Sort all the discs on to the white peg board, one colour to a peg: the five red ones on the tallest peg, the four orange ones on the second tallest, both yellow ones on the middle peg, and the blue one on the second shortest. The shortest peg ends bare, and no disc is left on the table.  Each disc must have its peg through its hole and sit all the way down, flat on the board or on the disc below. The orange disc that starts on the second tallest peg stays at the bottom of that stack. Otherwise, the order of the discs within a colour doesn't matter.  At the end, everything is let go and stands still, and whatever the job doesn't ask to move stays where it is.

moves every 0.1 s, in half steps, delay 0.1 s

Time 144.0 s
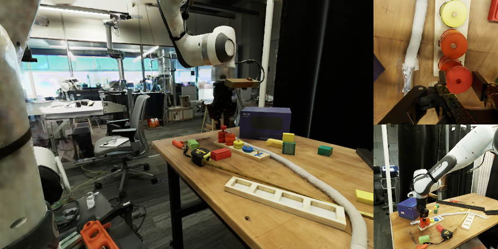C512 R533545426500600500417500444035e473428336

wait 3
R502504500
R504506504
R504506504
R504506504
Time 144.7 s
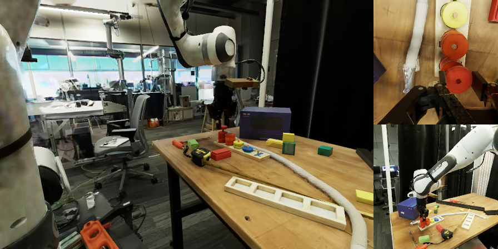C512 R534545426501600500417501444035e473428336

R502506502
R502506502
R500504502
hold
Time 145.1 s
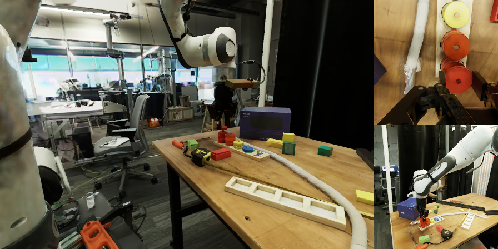C512 R534546426500600500417500444035e473429336

R500502500
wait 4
R500502500
hold
hold
hold
R500502500
hold
hold
R500504500
R500504500
R500508500
R500514500
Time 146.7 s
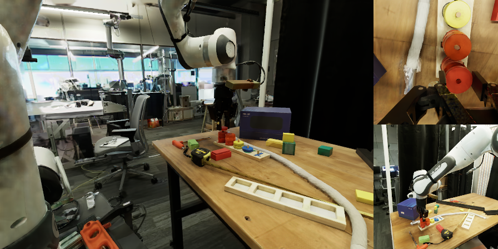C512 R534546426500600500417500444035e474430337

R498514498
R498512496
R498506496
R498502496
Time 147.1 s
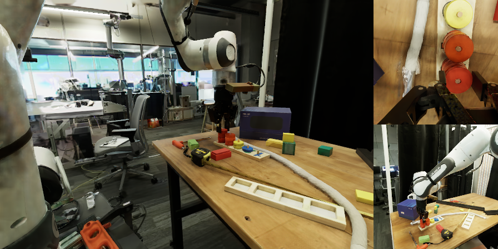C512 R534548426500600500417500444035e474430337

R498502496
R498502496
R498502496
R498502494
R496502494
R496500494
R496500494500500500521
R496500494500500500521
R496500494500500500521
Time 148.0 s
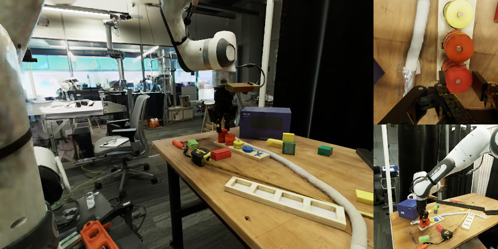C512 R534549426500600500417500444041e474430337

R498498496500500500514
R500492498500500500506
R502490500
R502490500
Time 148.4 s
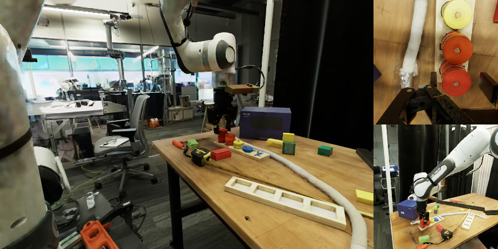C512 R534550426500600500417500444056e474430337

R500490500
R500494500
hold
hold
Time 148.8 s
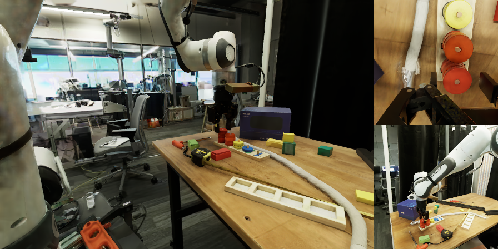C512 R534548426501600501417501444055e474430337

hold
R496488494
R494476492
R494454492
R494438492
R494418494
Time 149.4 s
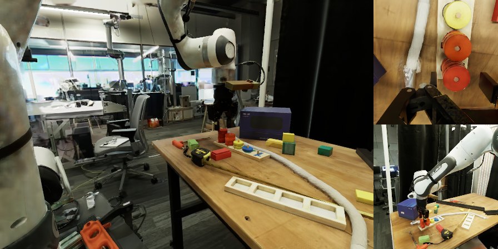C512 R534544426502600500417501444055e472428335

R494406496
R496418502
R496436508
R495464510500500506500
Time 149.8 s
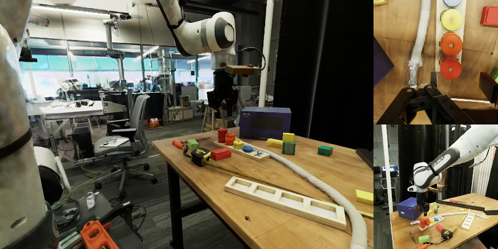C512 R535532424503600500417503444055e469425332

R493486510500500508500
R493498510500500508500
R493500510500500508500
R493500512502498508500
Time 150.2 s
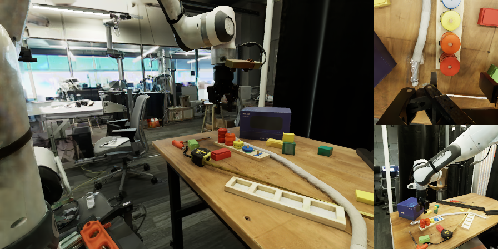C512 R535530424503600499417502444055e468424331

R493500512502498508500
R497500512502498506500
R501502510
R502504508
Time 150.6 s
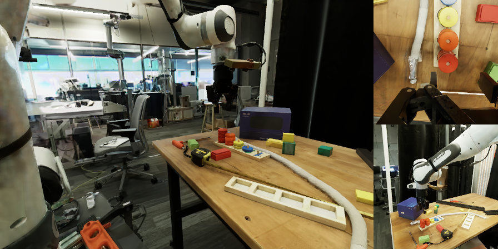C512 R534529425501600500417501445055e469424332

R502506506
R502504504
hold
hold
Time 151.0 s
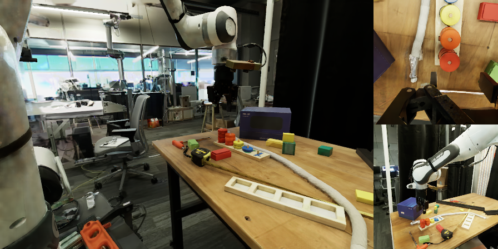C512 R534530426500600500417500444055e470425332

hold
hold
hold
hold
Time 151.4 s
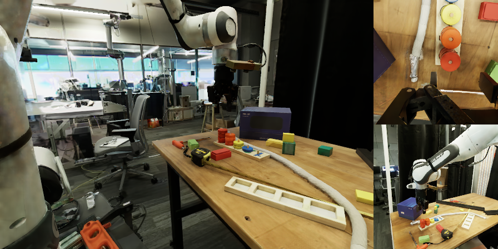C512 R534530426500600501417500444055e470425332

hold
hold
hold
hold
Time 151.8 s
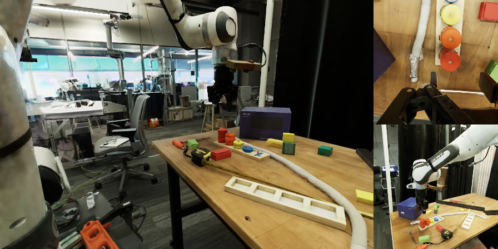C512 R534530426500600501417500444055e470425332

hold
hold
hold
hold
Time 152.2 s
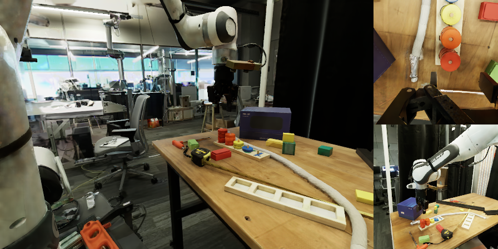C512 R534530426500600501417500444055e470425332

done
